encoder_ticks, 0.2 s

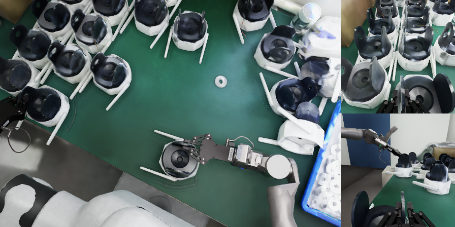R joints 11 36 -38 -92 35 -12 71, 262 23 124, -24 97 0, 97 24 0, 11. L joints 68 2 -63 -123 -36 14 -42, 163 526 119, 86 10 -50, 11 -99 0, 11. Camera 163 23 965, 19 10 -98, 46 -89 0
2171,2457,1617,999,2441,1908,2854,11,2821,2076,1335,652,1638,2208,1572,11

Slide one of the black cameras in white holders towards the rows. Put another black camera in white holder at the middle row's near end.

2204,2480,1560,1016,2470,1878,2830,0,2812,2087,1344,662,1643,2207,1576,0
